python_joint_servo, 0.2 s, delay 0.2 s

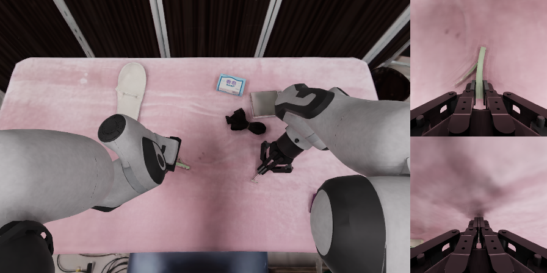R joints 6 32 -12 -120 37 115 -36, 447 -202 23, -40 50 -77, -70 -71 -9, 1. L joints -5 20 -13 -142 -44 167 81, 457 99 24, 6 -27 -96, -98 17 -11, 10. Camera 217 -14 849, 38 0 -93, 4 -100 1
right.servo_j([0.113, 0.556, -0.217, -2.101, 0.651, 2.001, -0.627])
right.gripper.move(0.001)
left.servo_j([-0.082, 0.348, -0.234, -2.486, -0.770, 2.908, 1.414])
left.gripper.move(0.010)

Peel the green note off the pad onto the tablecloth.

right.servo_j([0.119, 0.553, -0.218, -2.104, 0.649, 2.007, -0.620])
right.gripper.move(0.040)
left.gripper.move(0.033)
